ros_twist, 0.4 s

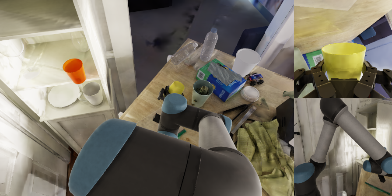R 606 -289 78, 82 -50 -29, 58 73 36, 66. Camera 149 -4 793, 54 -17 -82, -32 -95 -1

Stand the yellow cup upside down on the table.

twist: {linear: {x: -0.008, y: -0.010, z: -0.073}, angular: {x: -0.46, y: 0.45, z: 0.20}}
gripper: {position: 0.026}
